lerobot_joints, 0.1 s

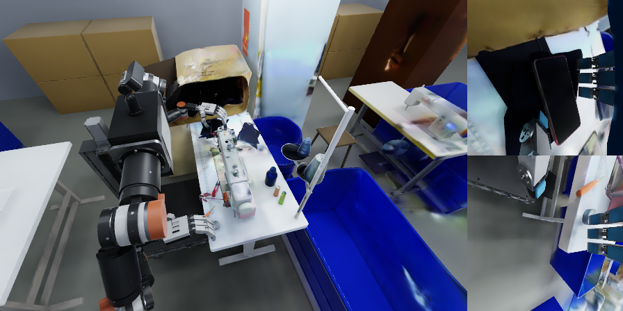R joints 85 -54 -21 95 -103 -111 -78, 120 -351 12, 17 -16 -97, -85 47 -23, 114, tips -101 -42 147, -147 -179 139, -117 -193 138, -89 -212 135. L joints -60 -79 -129 111 -112 -56 -92, 374 442 42, 5 -2 -100, 99 11 5, 88, tips -102 51 143, -126 157 144, -96 171 143, -65 182 139. Camera 230 -777 1038, 16 65 -74, 97 -24 0
{"right_j1.pos": 84.7, "right_j2.pos": -54.4, "right_j3.pos": -21.0, "right_j4.pos": 95.5, "right_j5.pos": -102.5, "right_j6.pos": -111.4, "right_j7.pos": -78.4, "right_grip.pos": 80, "right_thumb_x.pos": -101.4, "right_thumb_y.pos": -42.3, "right_thumb_z.pos": 147.3, "right_index_x.pos": -147.4, "right_index_y.pos": -179.0, "right_index_z.pos": 139.3, "right_middle_x.pos": -116.5, "right_middle_y.pos": -193.3, "right_middle_z.pos": 137.9, "right_ring_x.pos": -88.5, "right_ring_y.pos": -211.5, "right_ring_z.pos": 135.3, "left_j1.pos": -60.0, "left_j2.pos": -79.2, "left_j3.pos": -129.5, "left_j4.pos": 110.8, "left_j5.pos": -111.5, "left_j6.pos": -55.8, "left_j7.pos": -92.2, "left_grip.pos": 61, "left_thumb_x.pos": -102.2, "left_thumb_y.pos": 51.0, "left_thumb_z.pos": 142.7, "left_index_x.pos": -125.8, "left_index_y.pos": 157.1, "left_index_z.pos": 143.9, "left_middle_x.pos": -96.1, "left_middle_y.pos": 171.0, "left_middle_z.pos": 142.5, "left_ring_x.pos": -65.5, "left_ring_y.pos": 182.4, "left_ring_z.pos": 139.5}

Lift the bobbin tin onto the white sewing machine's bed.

{"right_j1.pos": 91.4, "right_j2.pos": -46.8, "right_j3.pos": -19.9, "right_j4.pos": 104.5, "right_j5.pos": -101.3, "right_j6.pos": -102.2, "right_j7.pos": -77.0, "right_grip.pos": 66, "right_thumb_x.pos": -101.2, "right_thumb_y.pos": -46.8, "right_thumb_z.pos": 145.7, "right_index_x.pos": -137.5, "right_index_y.pos": -165.7, "right_index_z.pos": 143.3, "right_middle_x.pos": -107.2, "right_middle_y.pos": -179.6, "right_middle_z.pos": 141.1, "right_ring_x.pos": -79.5, "right_ring_y.pos": -197.3, "right_ring_z.pos": 138.5, "left_j1.pos": -60.0, "left_j2.pos": -79.2, "left_j3.pos": -129.5, "left_j4.pos": 110.8, "left_j5.pos": -111.5, "left_j6.pos": -55.8, "left_j7.pos": -92.2, "left_grip.pos": 62, "left_thumb_x.pos": -102.1, "left_thumb_y.pos": 51.3, "left_thumb_z.pos": 142.6, "left_index_x.pos": -125.8, "left_index_y.pos": 157.1, "left_index_z.pos": 143.9, "left_middle_x.pos": -96.1, "left_middle_y.pos": 171.0, "left_middle_z.pos": 142.5, "left_ring_x.pos": -65.4, "left_ring_y.pos": 182.3, "left_ring_z.pos": 139.5}
